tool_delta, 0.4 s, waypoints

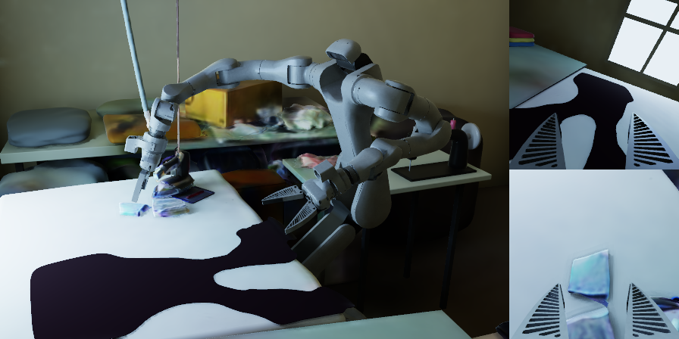R -428 751 1806, -33 94 1, 4 1 100, 113. L 63 646 1384, -87 35 -36, -47 -31 83, 119. Base. Camera 820, 0 34 94, 100 0 0

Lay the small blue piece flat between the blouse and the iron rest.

R519494506498499505499 L500500500500500500500 B500500500
